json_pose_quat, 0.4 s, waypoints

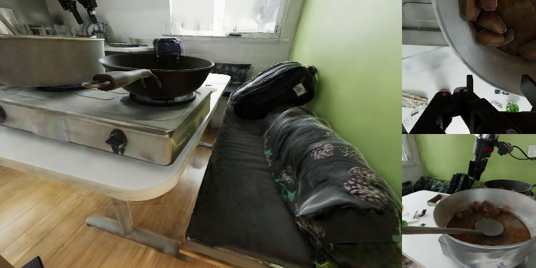R 589 300 328, 31 7 -95, -37 93 -5, 63. Camera 259 -478 287, 71 50 -50, 60 -80 5
{"arm": {"position": [0.589, 0.300, 0.328], "rotation": [0.161, -0.190, 0.969, 0.007], "gripper": 0.063}}

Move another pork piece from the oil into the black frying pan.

{"arm": {"position": [0.570, 0.400, 0.228], "rotation": [0.198, -0.079, 0.977, 0.025], "gripper": 0.068}}
